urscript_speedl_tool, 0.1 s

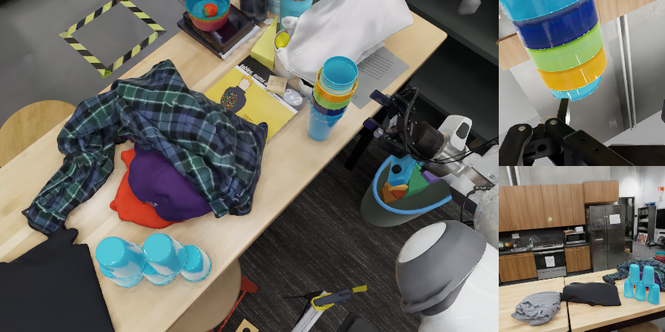R 244 676 422, -84 -33 43, -35 -27 -90, 88. Camera 909, 0 92 39, 100 0 0

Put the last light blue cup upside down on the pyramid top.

speedl(in_tool([0.002, -0.020, 0.022, 0.05, -0.07, -0.33]), a=5)
rq_move(1)
